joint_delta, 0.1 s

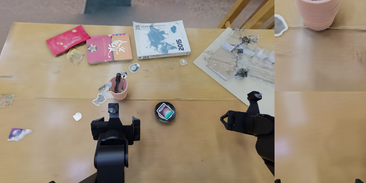R joints -11 34 26 -110 -29 -45 89, 370 -275 94, 27 1 -96, -21 -98 -6, 64. L joints 19 -30 -57 118 11 61 -74, 380 152 130, 64 0 -77, 0 -100 0, 99. Camera 303 104 617, 35 -4 -94, -4 -100 3

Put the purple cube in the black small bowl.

R518570480499458376494502 L500500500500500500500501
